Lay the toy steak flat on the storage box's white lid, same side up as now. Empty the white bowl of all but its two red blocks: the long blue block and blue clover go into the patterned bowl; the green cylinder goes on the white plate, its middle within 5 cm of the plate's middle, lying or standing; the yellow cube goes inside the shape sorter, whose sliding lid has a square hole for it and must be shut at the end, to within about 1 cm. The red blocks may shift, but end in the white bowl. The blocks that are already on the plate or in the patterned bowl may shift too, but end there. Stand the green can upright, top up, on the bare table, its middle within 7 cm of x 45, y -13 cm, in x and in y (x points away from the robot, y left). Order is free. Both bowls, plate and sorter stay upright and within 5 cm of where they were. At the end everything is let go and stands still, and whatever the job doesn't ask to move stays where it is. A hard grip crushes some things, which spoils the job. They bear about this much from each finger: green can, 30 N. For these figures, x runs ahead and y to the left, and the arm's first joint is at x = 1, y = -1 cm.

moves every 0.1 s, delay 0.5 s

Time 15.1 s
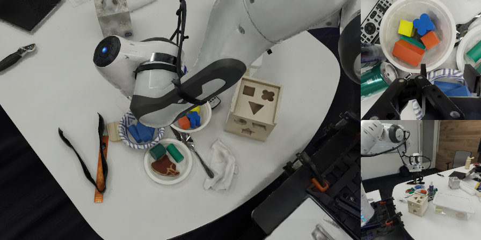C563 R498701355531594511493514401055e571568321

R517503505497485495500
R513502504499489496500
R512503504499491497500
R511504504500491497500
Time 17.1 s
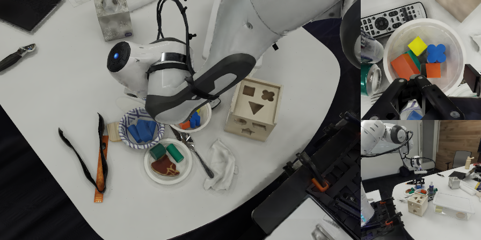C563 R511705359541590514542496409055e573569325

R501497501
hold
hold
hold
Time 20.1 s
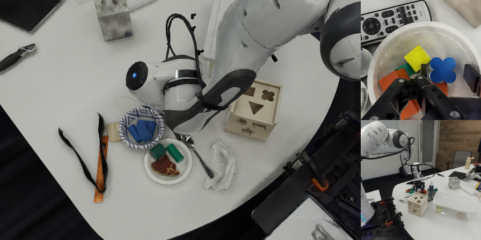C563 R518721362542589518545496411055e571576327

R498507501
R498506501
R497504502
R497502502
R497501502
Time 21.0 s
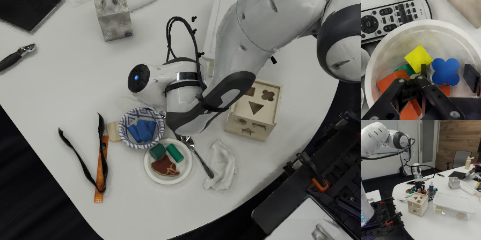C563 R519723362542589518546496412055e571577328

hold
hold
hold
hold
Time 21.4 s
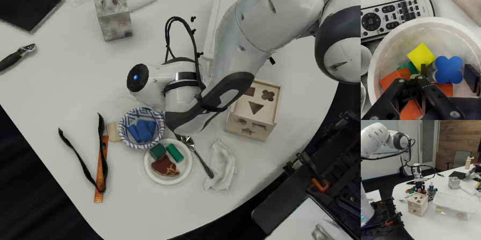C563 R518724363541589518547496412055e571578328

hold
R501499499500500499460
R500499499500500499460
R500499499500500500460
R500500499500500500460
R500500498500500500463
R500500498500500500463
R500500498500500500463
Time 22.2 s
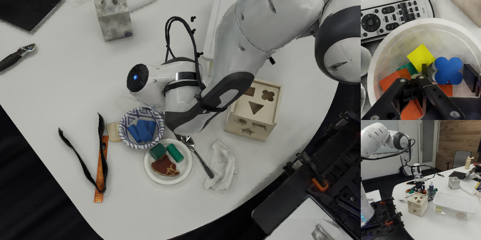C563 R518723363542589518547496412053e571578328

hold
hold
hold
hold
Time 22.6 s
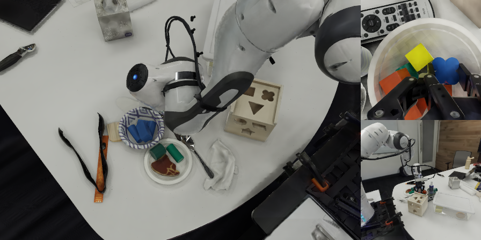C563 R518723363542589518547496412036e571578328

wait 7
R502492500
R503484499
R503469499
R504454498
R497442498498504502490
R491436498497506504490
R483442499495509507490
R478451501495511508490
R472464503494512509490
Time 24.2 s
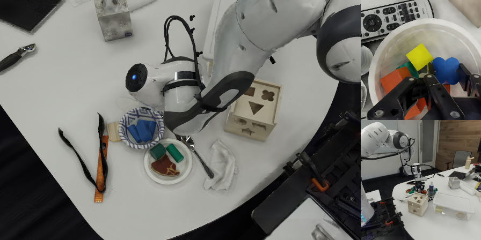C563 R518722363542589518547496412036e571577327

R467474504494514510490
R460483505493515511490
R455489506493517512490
R452498506493518513490
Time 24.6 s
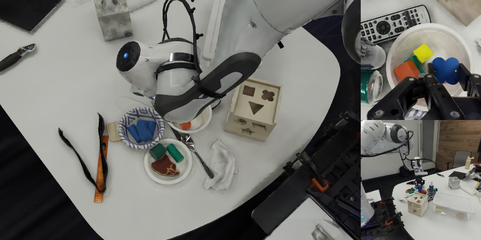C563 R513705362539591514541497409036e574568326

R449507507493519513490
R449518507493519513490
R448525508494519514490
R449530509494519513490
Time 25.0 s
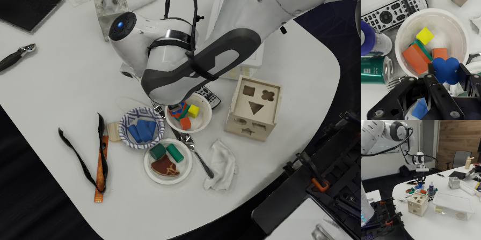C563 R503697362530595504530495405036e577565328

R450532509494519513490
R454533509495517512490
R458532509495515511490
R465527508496513509490
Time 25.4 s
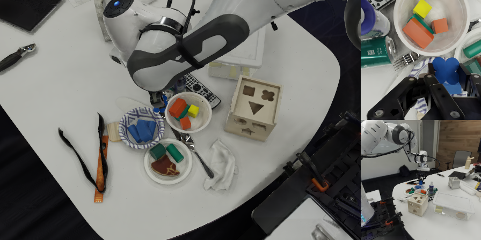C563 R491697362518598494515491401036e576570331

R474525507497510507490
R481522507499507505490
R487519507499505504490
R489516506500504503490
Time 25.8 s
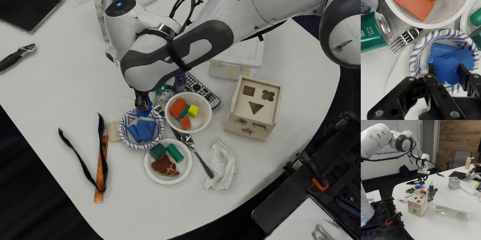C563 R480705362506599487500487401036e573580333

R490513506500504503490
R491511506500503502490
R492511505500503502490
R493511505500503502490
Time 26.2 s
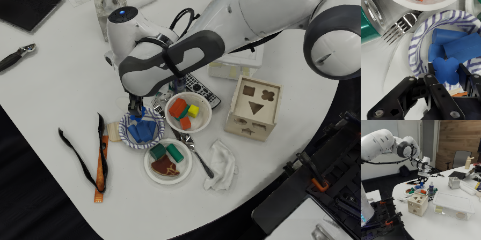C563 R474712362500599484494484401036e572588334

R493511505501503502490
R493509505501503502490
R493506505501503502490
R494504506501502501514
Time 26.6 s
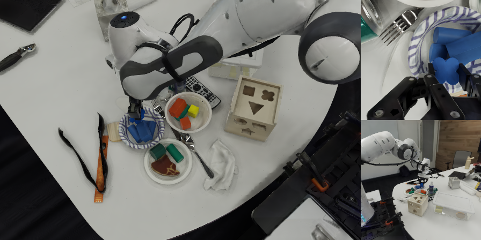C563 R473716362499599483494483402036e571592335

R494503507501502501512
R495502507501502501512
R495503507501502501507
R497503506
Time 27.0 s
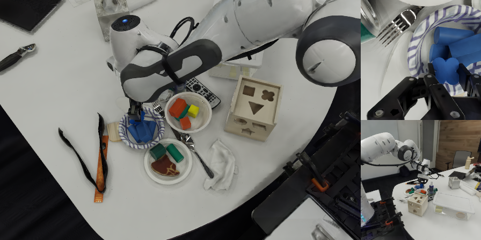C563 R473718362499599483493483402036e571593335

R498503504
R499502503
R499501502
hold
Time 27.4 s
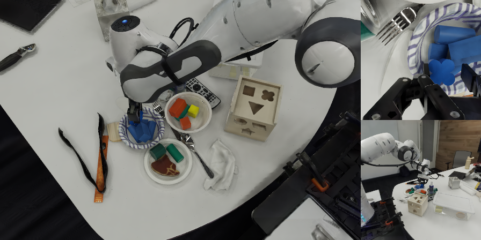C563 R472718362498599483493483402048e571594334

hold
hold
hold
hold
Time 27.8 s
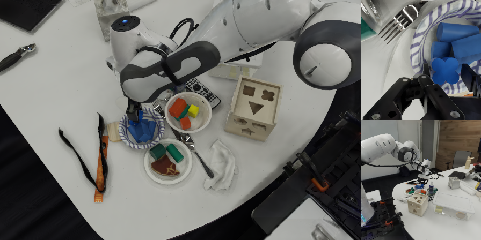C563 R472719363497599484492483402048e571596334

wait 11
R502488500
R503477501
R508470492499503498500
R515466481499506496500
R524472468498508494514
R529478458498510493514
R531486453498511492512
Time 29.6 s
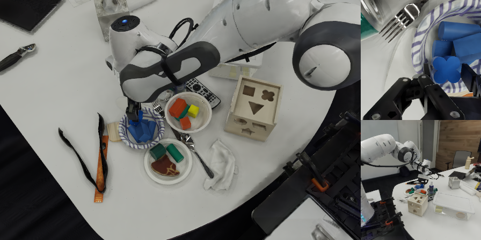C563 R471719363497599484492484402048e571595334

R533490452498512492500
R533493454498512492500
R532493455498512493500
R532492455497513493500
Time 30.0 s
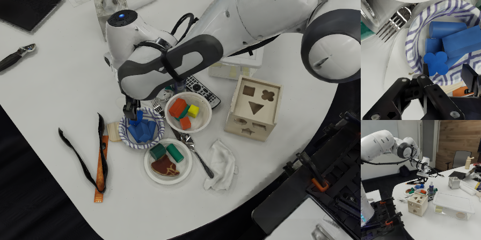C563 R471712361497599485487485402050e571589334

R531492455497513493500
R530492455497513493500
R529492455498513493500
R528492456498513493500
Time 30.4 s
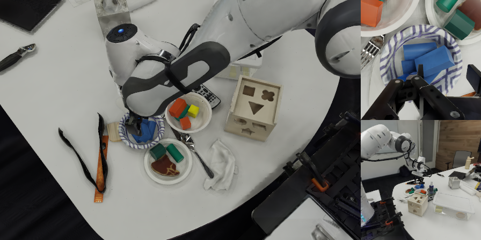C563 R478711347504599484474486405062e571580330

R526492460498512494500
R522492467498509496500
R520492473498508496500
R517492477498507497500
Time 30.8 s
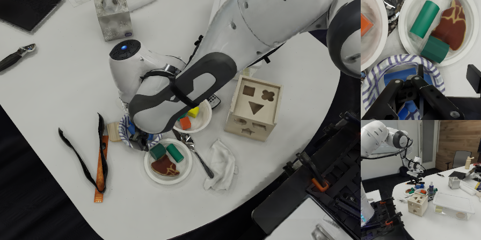C563 R485712335509598482461486409062e571574326

R515492480498506497500
R512492481498505498500
R511492483498505498500
R509492484499504499500
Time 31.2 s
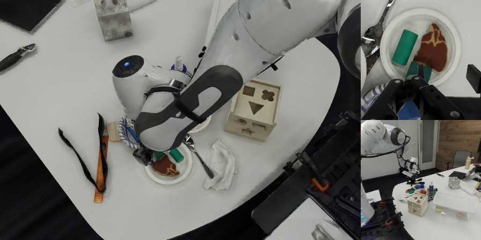C563 R490712324513597480451489413062e571570322

R509492485499504499500
R509492485498504499500
R508492485498504499500
R507492489498503499500
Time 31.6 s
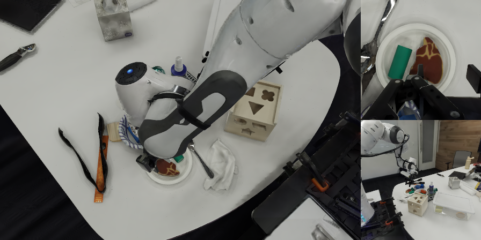C563 R494712320515597479447490416062e571568321

R505492491
R504492493
R503492493
R503492493
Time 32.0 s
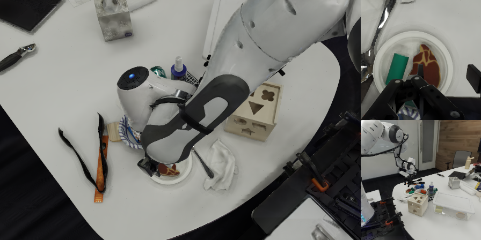C563 R495712317515597479444491418062e571567320

R503492493
R503493494
R503495496
R502497498
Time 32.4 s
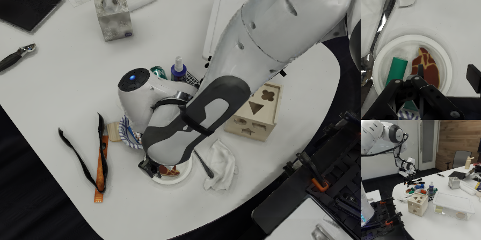C563 R496712316515596478443491419062e571567319

hold
hold
hold
hold
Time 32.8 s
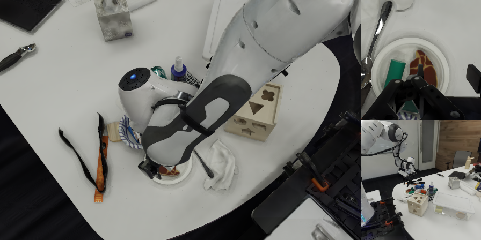C563 R496711315515596477441490420062e572565319

hold
hold
hold
hold
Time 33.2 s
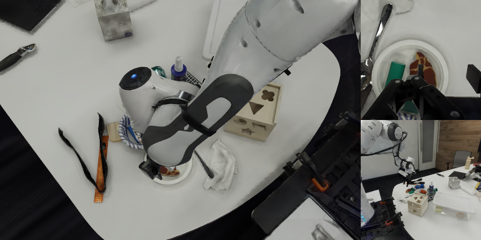C563 R497710314515596477441490420062e572564318

hold
hold
hold
hold
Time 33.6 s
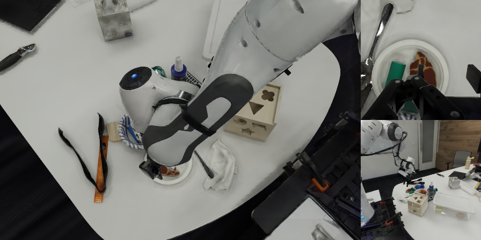C563 R497710314515596477442490419062e572565318

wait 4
R498513500500498500500
R498524500500496500500
R497536500500495500500
R495544501501495500500
R494542503501496501500
R493537504502496501500
R493529505502497501500
R494522506503498501500
R495514508503498501500
R497509510503498501500
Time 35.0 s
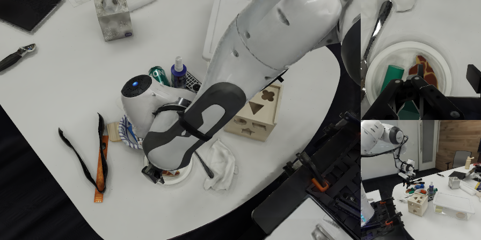C563 R498718313517595476445489418062e570570319

R499505512503498501500
R501503513503498501500
R502502513503498501500
R502502512
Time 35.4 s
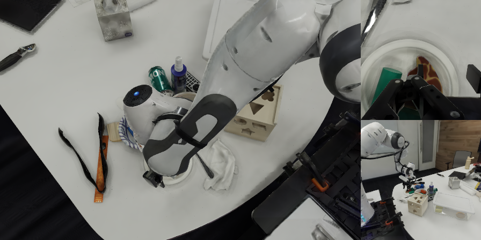C563 R497726313517595475445488417062e567577320

R503502512
R504501512
R505501512
R506501513
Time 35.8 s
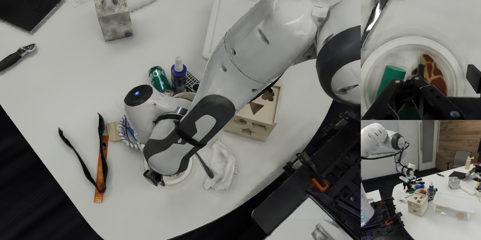C563 R497728314517595476446488417062e567578320

R506501512
R507502510
R506504507
R506506504
